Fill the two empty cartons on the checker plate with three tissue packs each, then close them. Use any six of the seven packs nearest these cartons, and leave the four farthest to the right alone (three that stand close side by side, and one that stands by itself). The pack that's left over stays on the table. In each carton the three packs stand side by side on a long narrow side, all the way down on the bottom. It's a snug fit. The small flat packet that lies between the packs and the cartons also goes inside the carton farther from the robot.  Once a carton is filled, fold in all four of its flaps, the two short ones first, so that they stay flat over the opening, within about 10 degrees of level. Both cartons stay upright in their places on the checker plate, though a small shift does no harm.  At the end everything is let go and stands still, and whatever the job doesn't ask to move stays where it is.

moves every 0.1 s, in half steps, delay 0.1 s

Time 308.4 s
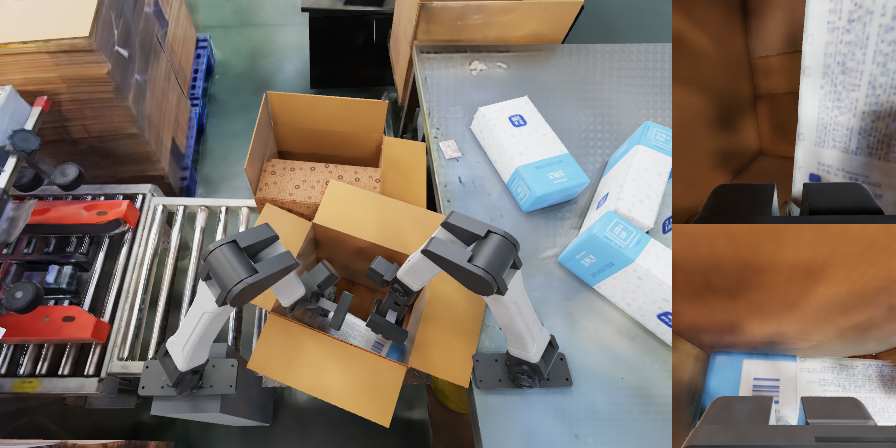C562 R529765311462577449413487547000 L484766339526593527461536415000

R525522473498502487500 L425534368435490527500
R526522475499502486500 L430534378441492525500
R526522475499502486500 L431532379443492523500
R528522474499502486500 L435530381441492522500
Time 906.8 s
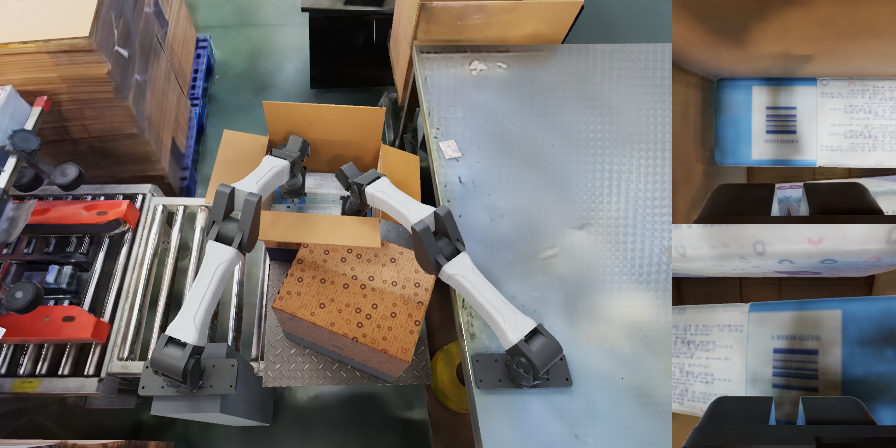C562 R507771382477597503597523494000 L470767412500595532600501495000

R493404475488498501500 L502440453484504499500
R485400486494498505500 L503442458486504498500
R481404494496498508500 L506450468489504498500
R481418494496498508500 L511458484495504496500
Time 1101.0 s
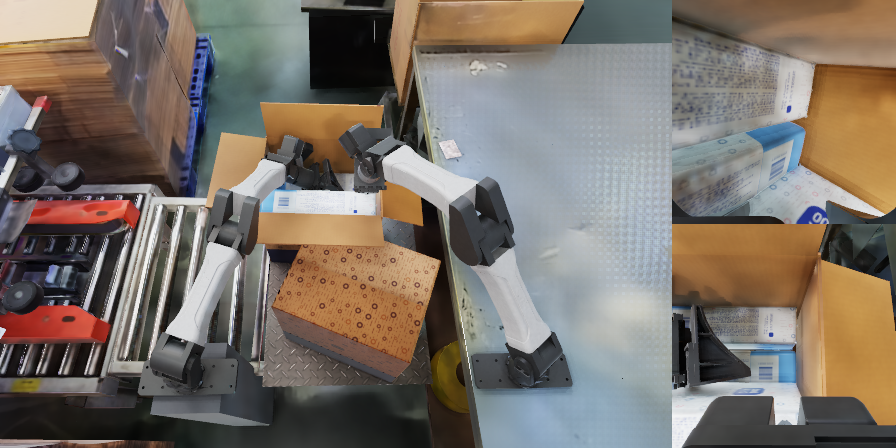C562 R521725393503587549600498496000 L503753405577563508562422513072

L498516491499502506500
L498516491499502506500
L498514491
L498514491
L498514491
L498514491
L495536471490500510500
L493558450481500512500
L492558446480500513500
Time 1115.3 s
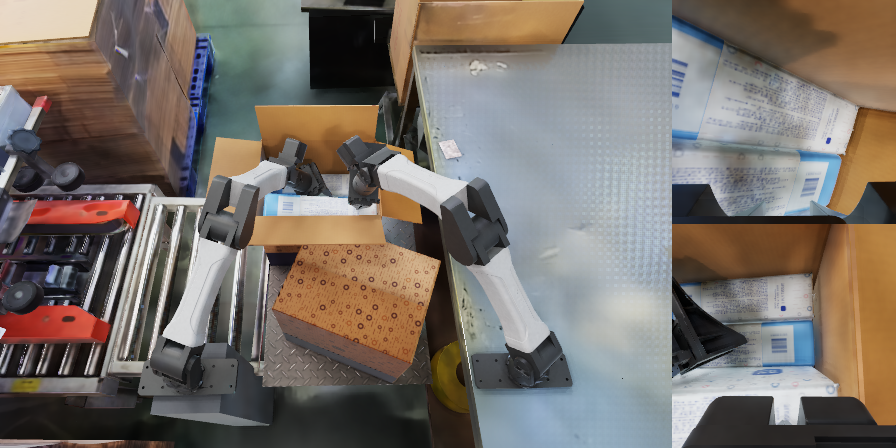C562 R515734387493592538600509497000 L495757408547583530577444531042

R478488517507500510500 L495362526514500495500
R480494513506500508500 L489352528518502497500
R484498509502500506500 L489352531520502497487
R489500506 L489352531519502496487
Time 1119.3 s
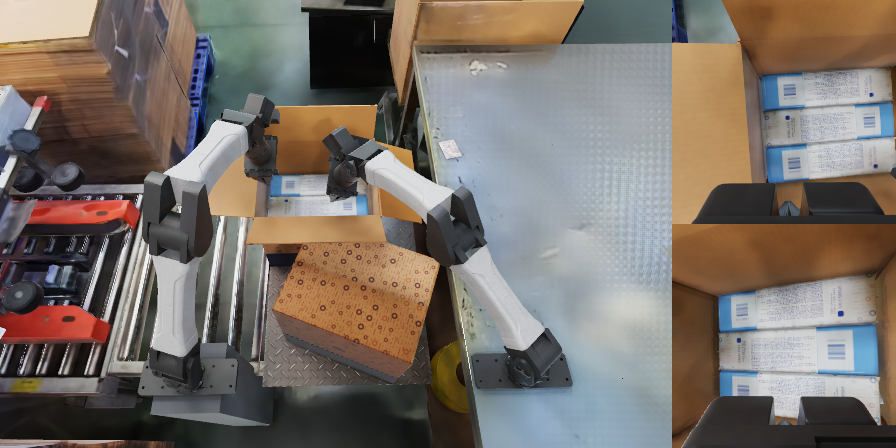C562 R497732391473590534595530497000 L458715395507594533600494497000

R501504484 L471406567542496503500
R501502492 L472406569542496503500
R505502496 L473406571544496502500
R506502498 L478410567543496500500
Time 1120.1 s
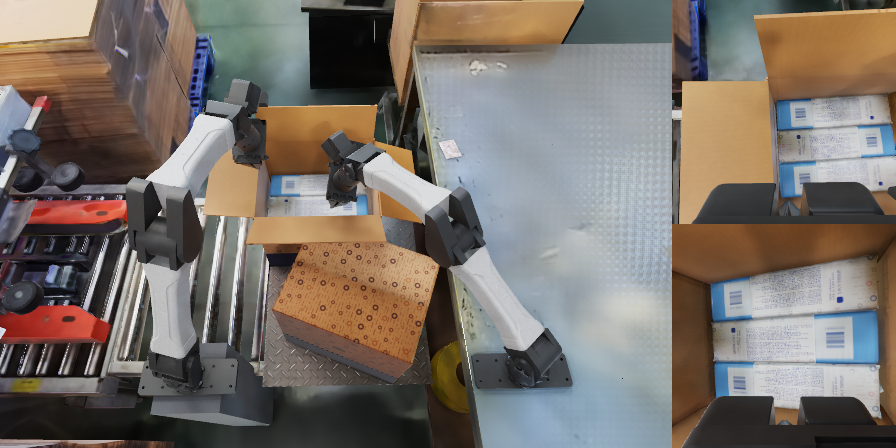C562 R497734388474592530596528496000 L453703400503589546600497498000

R498488507 L511502522508500497500
R498488507 L510504513
R498488507 L508508507
R498488507 L506510501
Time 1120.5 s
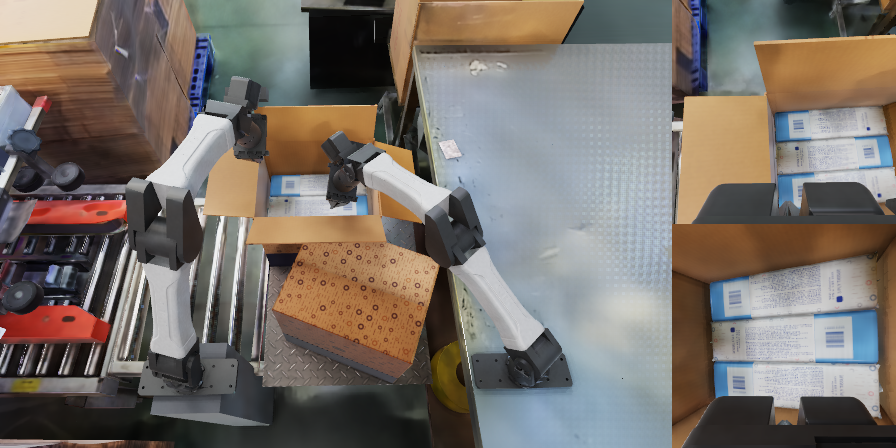C562 R497734388474592530596528496000 L454702403504586551600497497000

R498488507 L503510498
R498488507 L502512496
R498488507 L502512496
R496490505 L502512496
R496488505 L500512497
R496490505 L500510497
R496490505 L500510497
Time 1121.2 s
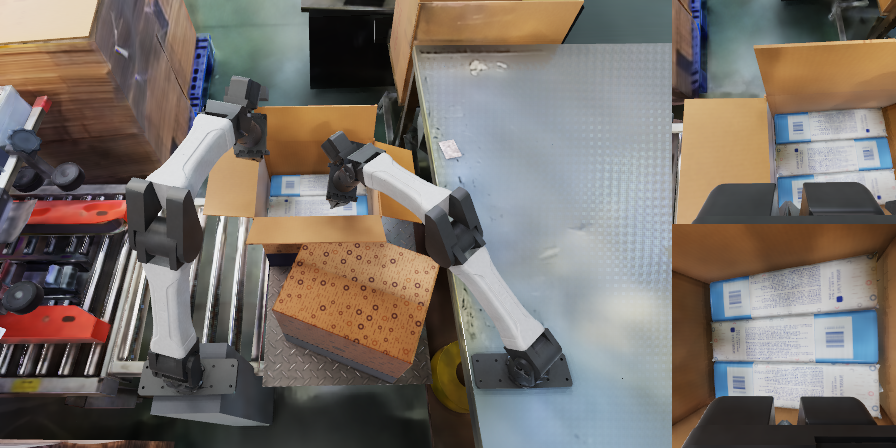C562 R497734388474592530596528496000 L454702404505586551600496497000

R496490505 L500506497
R496490505 L500502497
R498492504
R498494501
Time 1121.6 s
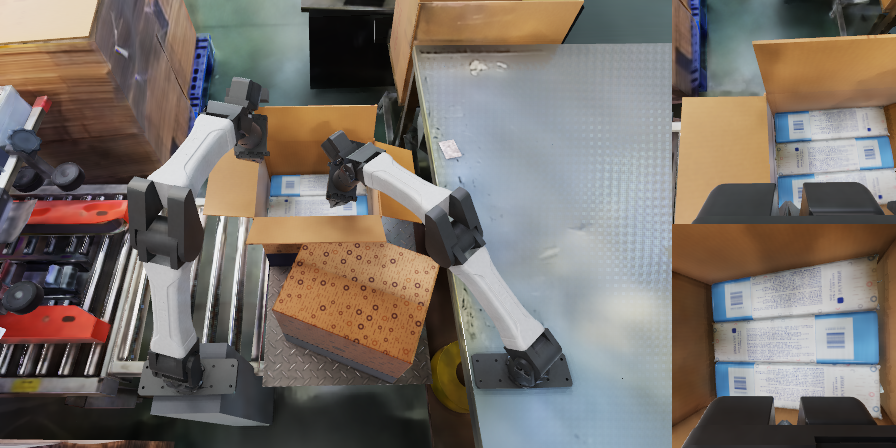C562 R497734388474591531596529496000 L454703404504586551600497497000

R498496501
R498496501
R501496502
R498496501
hold
hold
R501496502
R501496502
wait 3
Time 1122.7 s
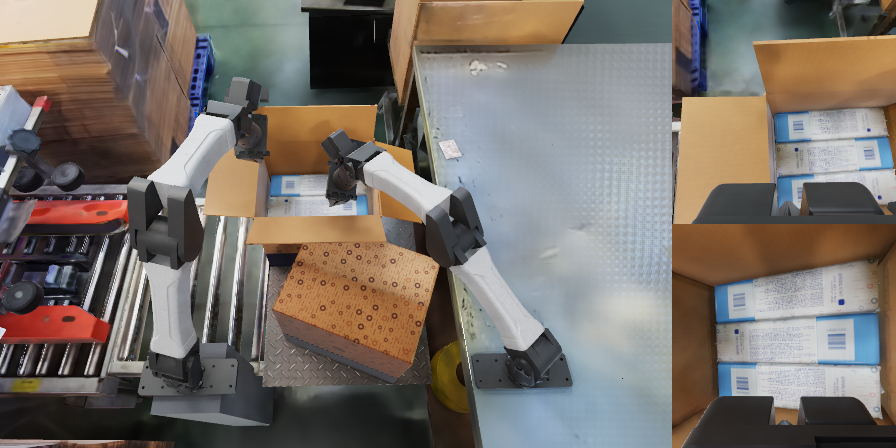C562 R497733389473591531596529497000 L454703404504586551600496497000

R502506499
R502506499
R506468498507500500500
R513428498514500499500
R542408519520498497514
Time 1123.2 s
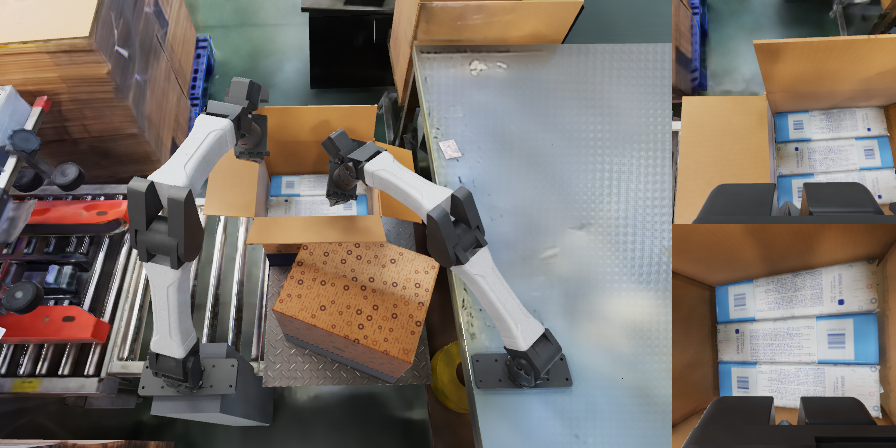C562 R498732388473591531596529496000 L454703404504586550600496498000

R560398550528496497511
R572432566525494493522
R593476573519494486508
R598512566510494480507
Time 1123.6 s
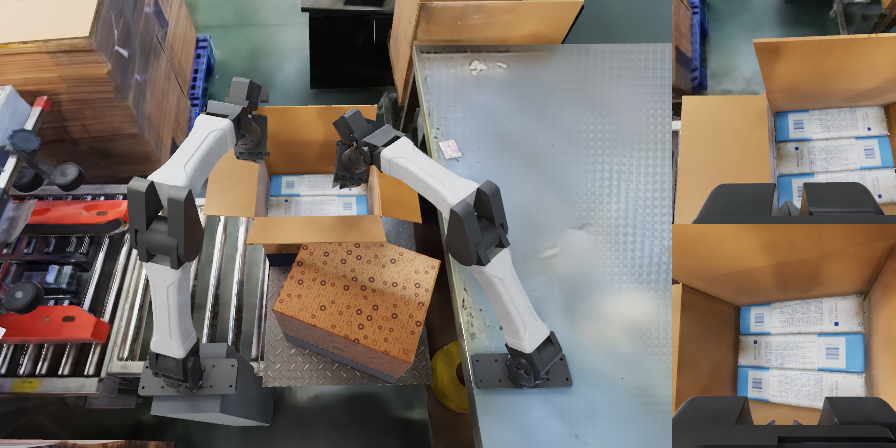C562 R503713393469586541594533502021 L454703404504586550600497498000

R597528555506492478511
R589526548506490478512
R581522544504490479506
R583520543504488479510
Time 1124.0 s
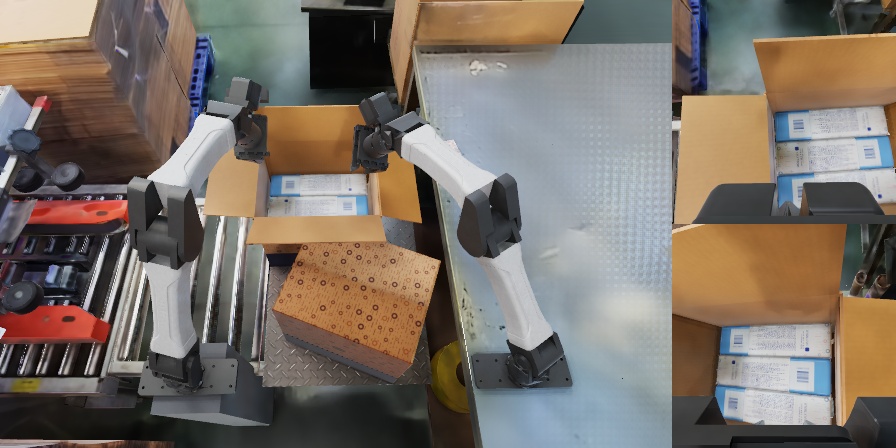C562 R516712403473585546596528505036 L454703404504586550600497498000

R585518546503488480512
R587526542500490480505
R591536537497490480509
R594552532493488478511
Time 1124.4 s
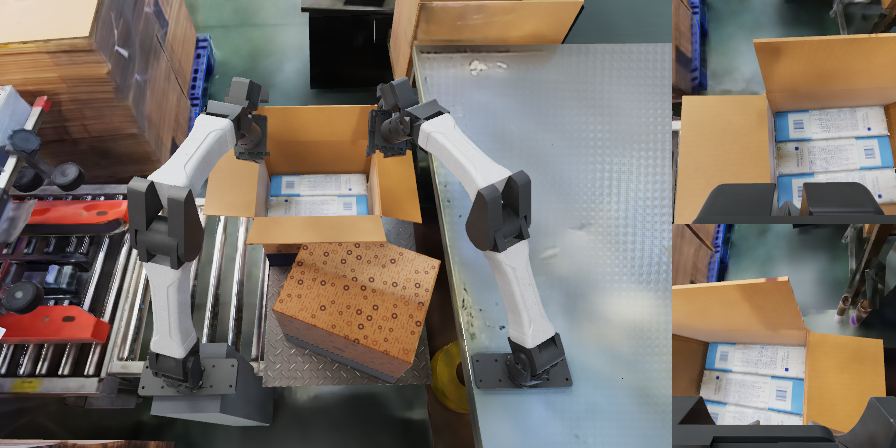C562 R530706413476581553597523509052 L454703404504586550600497498000

R591564524490488477505
R590566522489488478508
R589568521489486478511
R584570519488486481505
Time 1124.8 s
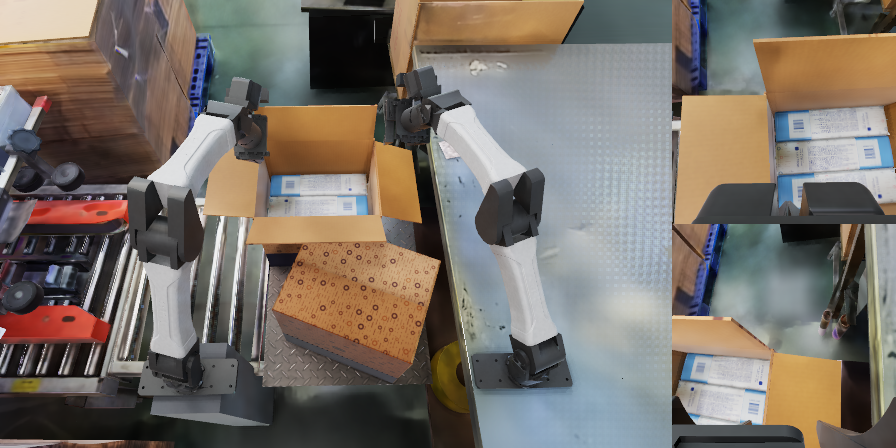C562 R542705419480581556598517511065 L454703404504586550600497498000

R588570516488486481500
R589568518487486482500
R586568518487486482500
R588566516487486482500
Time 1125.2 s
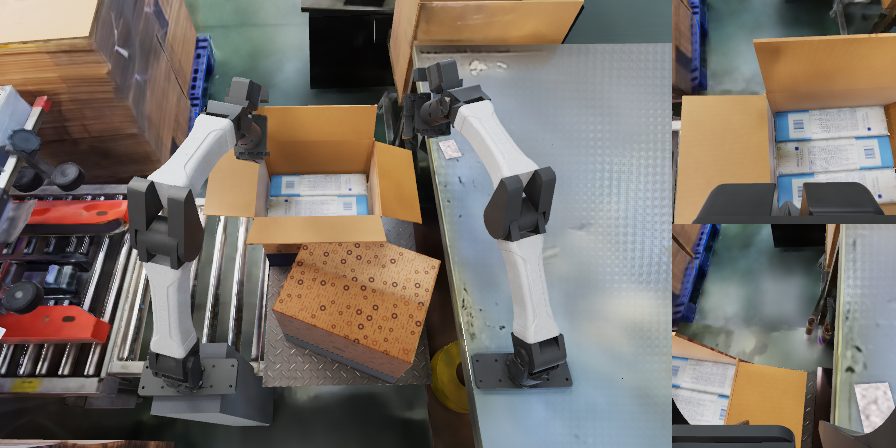C562 R556705426483579558598510515066 L454703404504586550600497498000

R589570508487486482500
R582570503485486484500
R559570498485488486500
R548570497483490488500
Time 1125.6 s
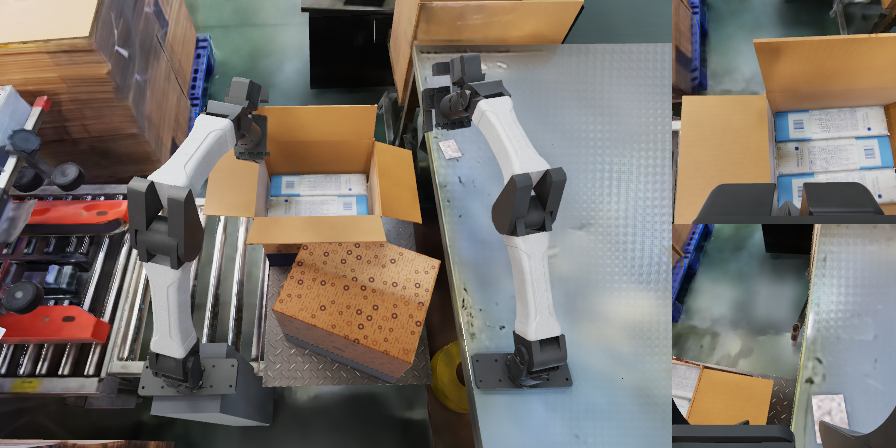C562 R568705429486579559598505517066 L454703404504586550600497498000

R541570494484490489500
R540570493483490490500
R537572489483490490500
R537572489483492490500
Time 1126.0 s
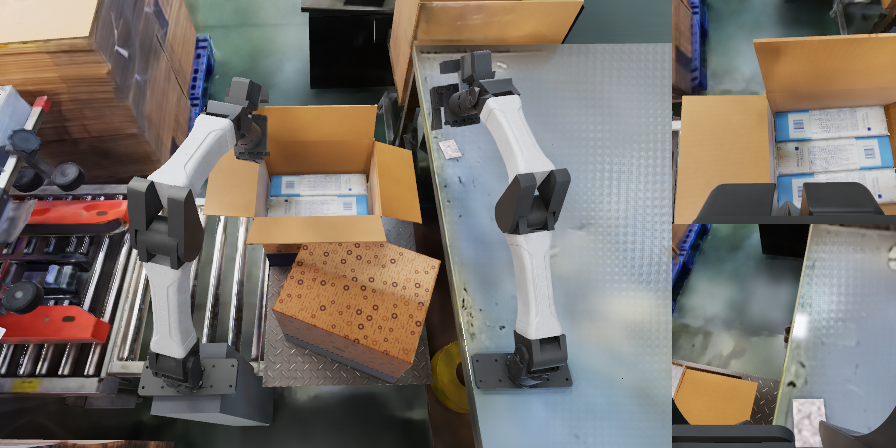C562 R574704431486579560598502520066 L454703404504586550600497498000

R533572490481494492500
R527572489482494493500
R524572489482494493500
R525574483481494494500
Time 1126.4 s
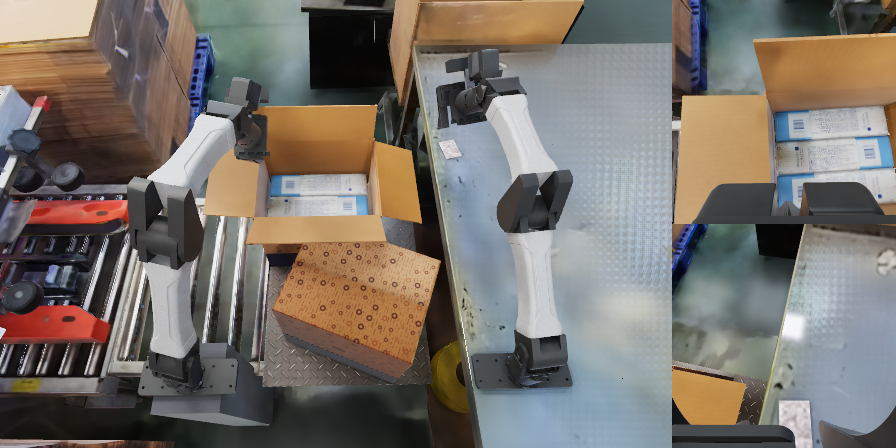C562 R578704433488578561598499521066 L454703404504586550600497498000

R524574485481494494500
R521574484481496494500
R515574484481496494500
R510574483481496494500
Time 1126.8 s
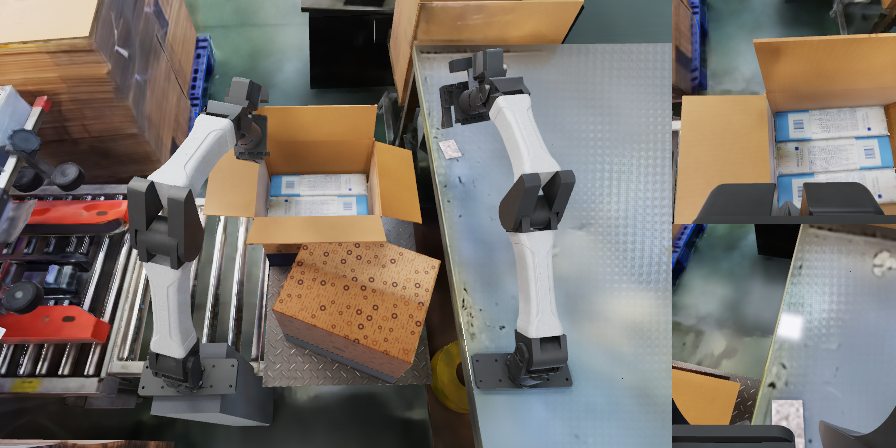C562 R580704433488578561598498522066 L454703404504586550600497498000

R507574482480496497500
R507574482480496497500
R507574482480496497500
R507568482482498496500
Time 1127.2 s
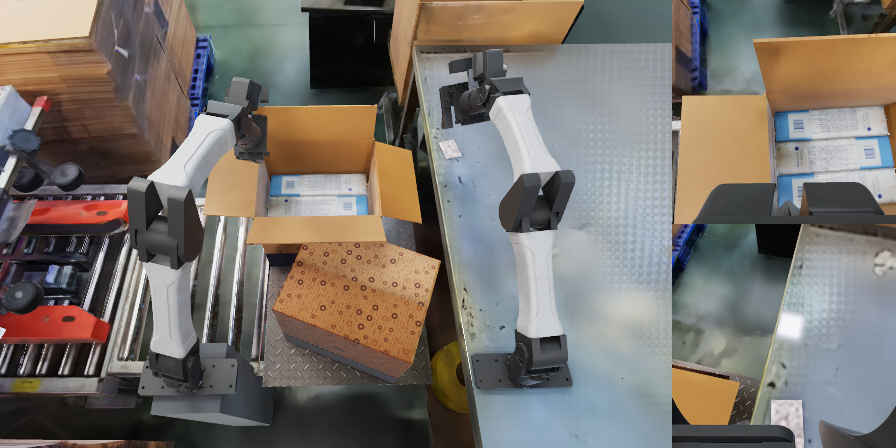C562 R580705433488579560597498522066 L454703404504586550600497498000

R506554485485498496500
R506528491492500499500
R503506498
R501488504
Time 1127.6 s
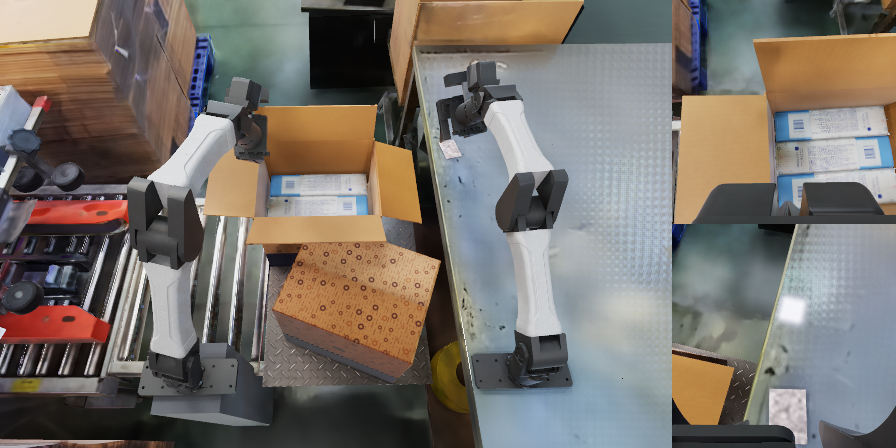C562 R581714430488584553597499523066 L454703404504586550600497498000

R499486506
R499486506
R498486507
R498486507
R499486506
R499486506
R499488506
R498488504
R499508508
R499526508
R500528507
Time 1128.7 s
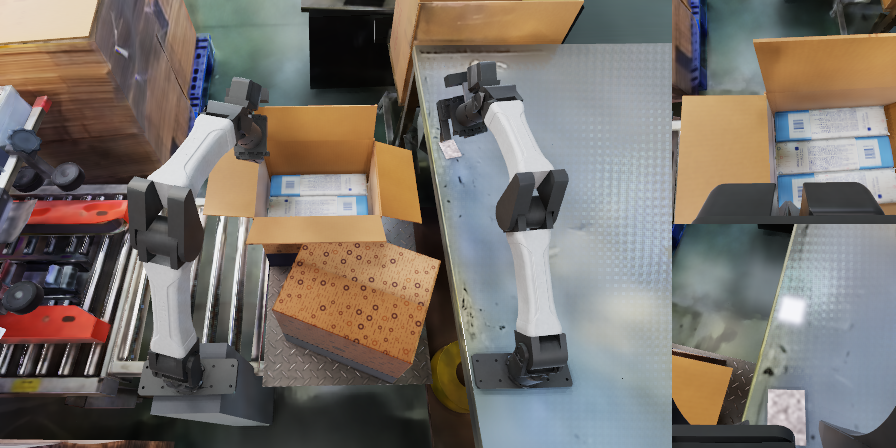C562 R581717430488584553597499523066 L454703404504586550600497498000

R499524506
R500508513507500500500
R500508513507500500500
R499506508507500500500
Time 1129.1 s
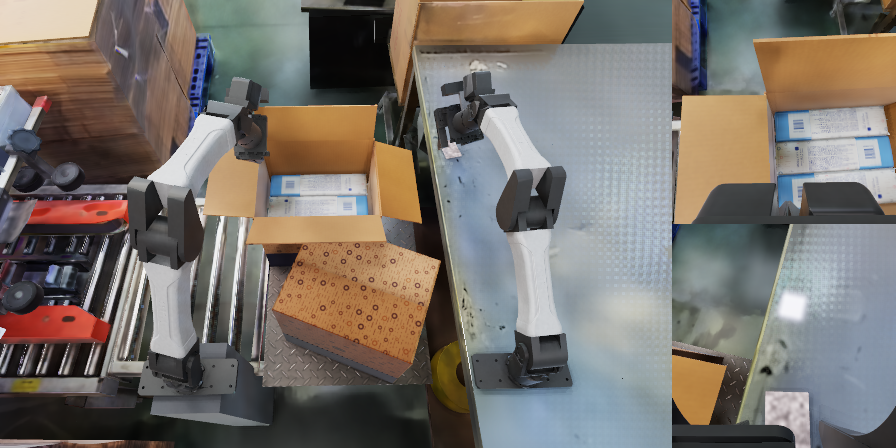C562 R581722430489585552597499523066 L454703404504586550600497498000

R499500506
R500500503
R500494507
R500498507
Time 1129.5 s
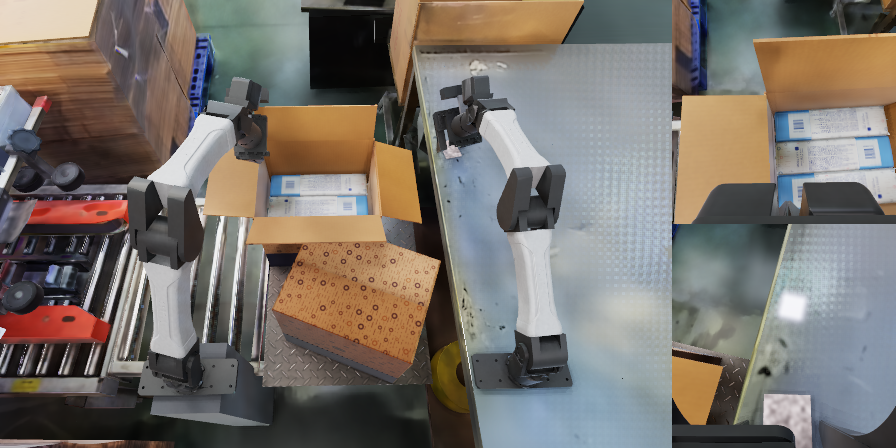C562 R581725430488585552597499523066 L454703404504586550600497498000

R500502507
R499506506
R499506506
R500506507
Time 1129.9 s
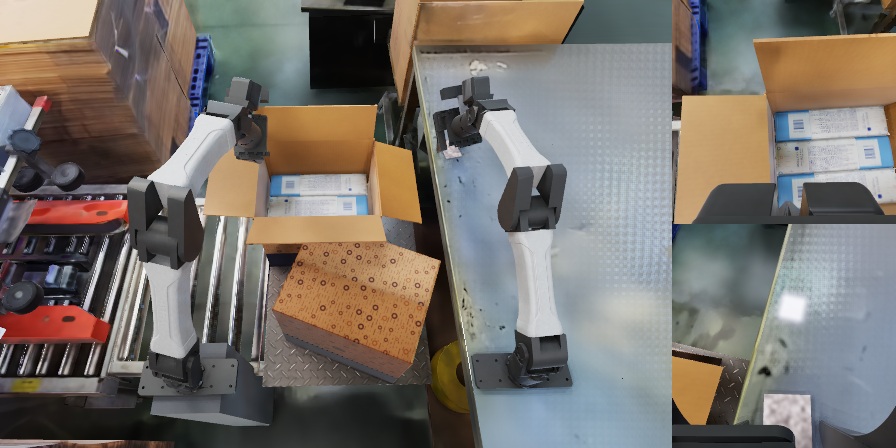C562 R581725430488584552597499523066 L454703404504586550600497498000

R499506506
R499506506
R501508502
R500506500
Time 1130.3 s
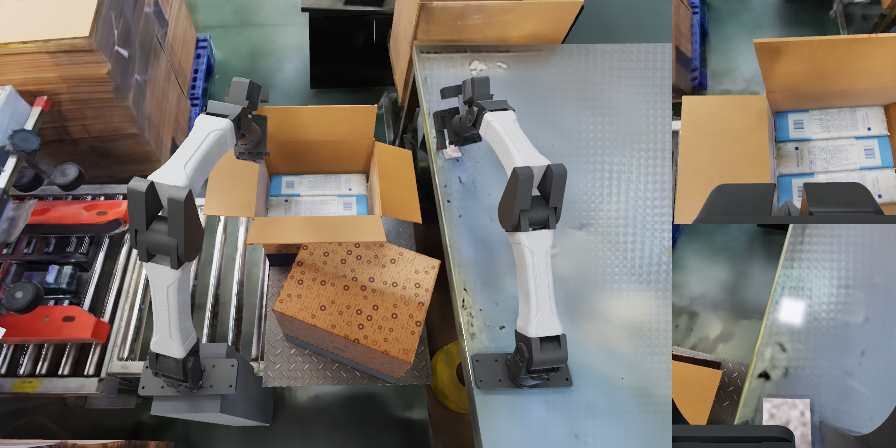C562 R581725431488583554597499523066 L454703404504586550600497498000

R500506497
R500506497
R502506499
R502506499
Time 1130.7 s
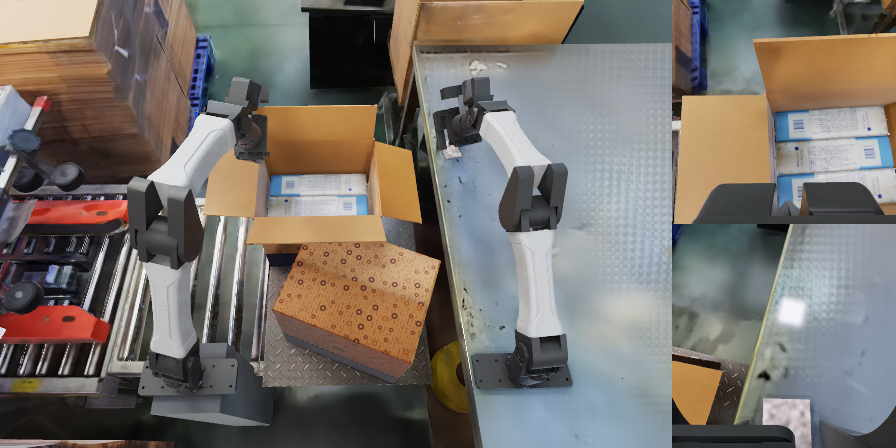C562 R581725431488583555597499523066 L454703404504586550600497498000

R502506499
R499506498
R499506498
R499504498
R502504499
R499504498
R499504498498500501472
R499504498498500501472
R502504499498500501485
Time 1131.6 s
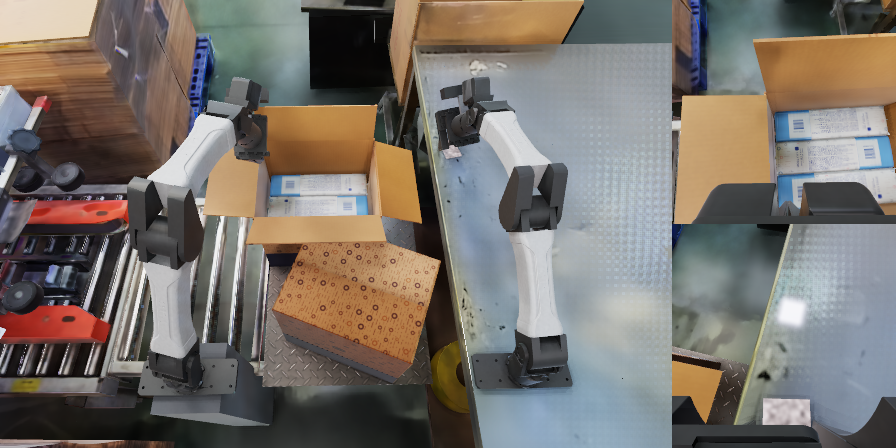C562 R581725431488583555597499523043 L454703404504586550600497498000

R499504498
R499504498
R500504500
R502504499497500500506
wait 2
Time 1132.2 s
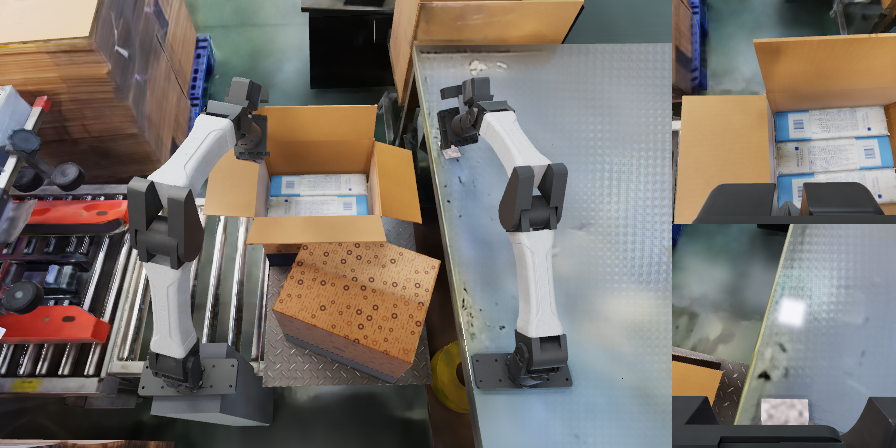C562 R581725431488583555597499523043 L454703404504586550600497498000

R502504496
R501506494
R501504494
R500502497
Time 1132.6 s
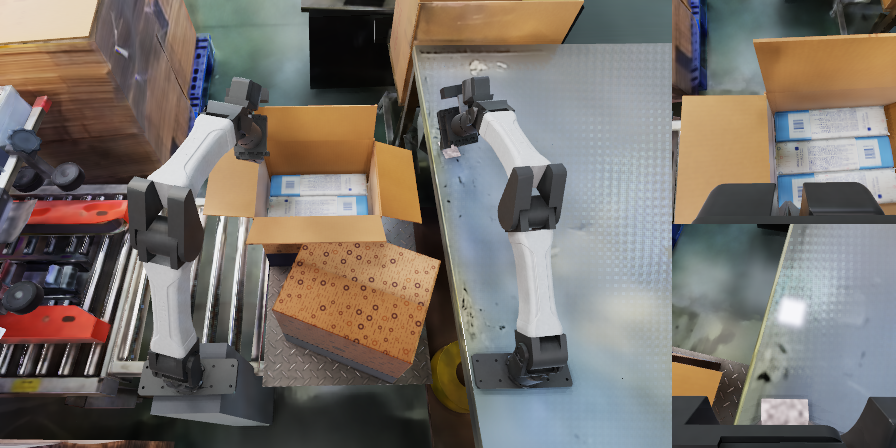C562 R581725432488583554597499523043 L454703404504586550600497498000

R500502497
hold
hold
hold
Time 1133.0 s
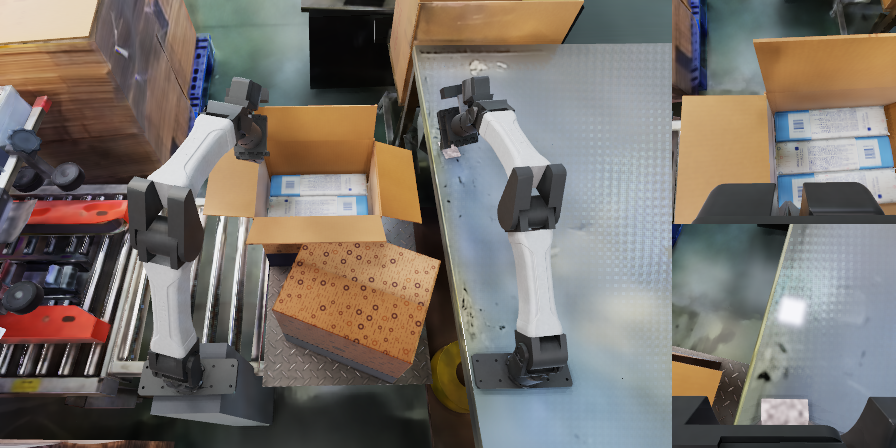C562 R581725431488583554597499523043 L454703404504586550600497498000

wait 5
R502478499
R503452498500502500500
R482428489
R461414479503498500500
R435430474503494500500
